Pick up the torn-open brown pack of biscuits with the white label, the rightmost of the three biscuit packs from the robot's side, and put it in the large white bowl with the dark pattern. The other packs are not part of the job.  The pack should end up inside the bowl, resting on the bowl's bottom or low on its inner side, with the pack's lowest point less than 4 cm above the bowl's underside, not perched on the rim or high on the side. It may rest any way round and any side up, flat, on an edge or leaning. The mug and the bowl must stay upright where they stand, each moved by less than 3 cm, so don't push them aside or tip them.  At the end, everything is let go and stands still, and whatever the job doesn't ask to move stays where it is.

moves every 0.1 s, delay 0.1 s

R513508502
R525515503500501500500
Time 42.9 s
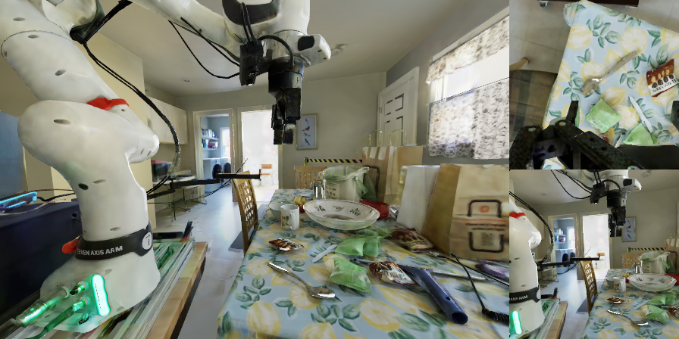C504 R515497350494600503490496599088e401410338

R538522505500502499500
R545525506499503500500
R549526507499503500500
R541520507499503500500
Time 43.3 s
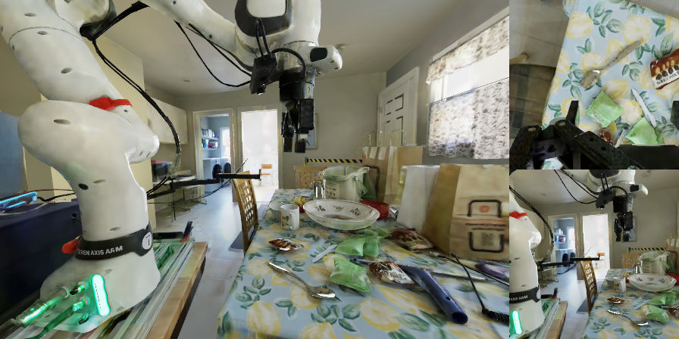C504 R523502350495600503491496599088e409408339

R542520507499503500500
R543520507499504499500
R546521507499504499500
R539518506499503499500
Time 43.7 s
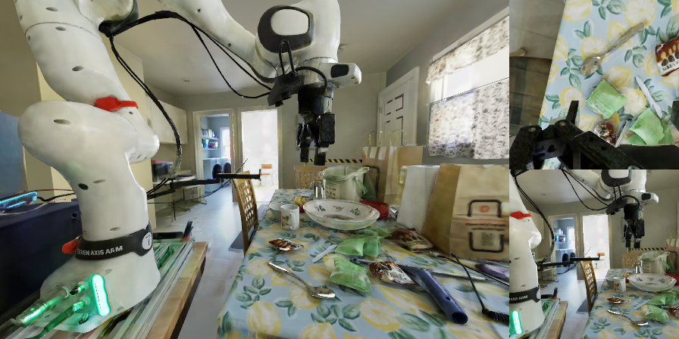C504 R534509352496600503492497600088e422407340

R540520506499503500500
R542521506499504499500
R546523506499504499500
R539520505499503499500
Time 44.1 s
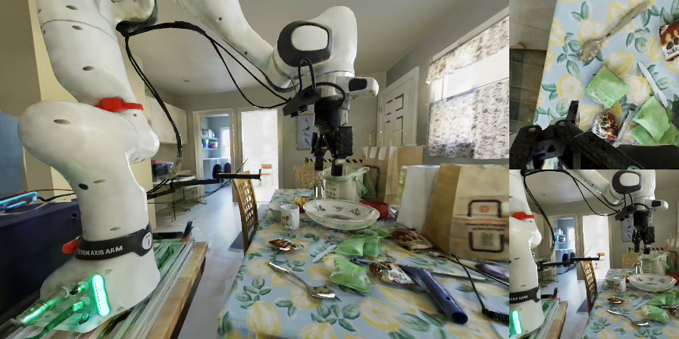C504 R544515354496600503495497600088e434407341

R540522505498503500500
R542524505498503499500
R546526506498504499500
R539523504498503499500
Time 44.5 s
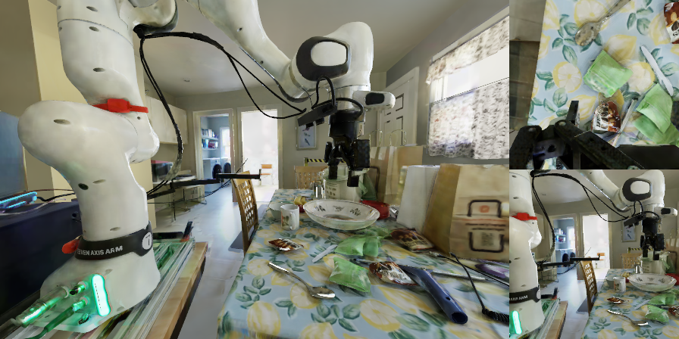C504 R554522355497600503497497600088e446410342

R539525504498503499500
R540527504498503499500
R543529505498503499500
R537524504498503499500
